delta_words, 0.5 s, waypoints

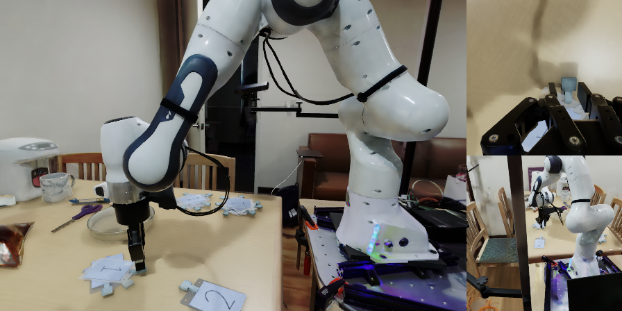R -225 387 506, 4 100 1, 34 -1 -94, 33. Camera 417, 0 23 97, 100 -1 0

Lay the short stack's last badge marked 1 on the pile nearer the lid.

R right 11 down 9 near 2 tipnear 1 ccw 1 tipleft 1
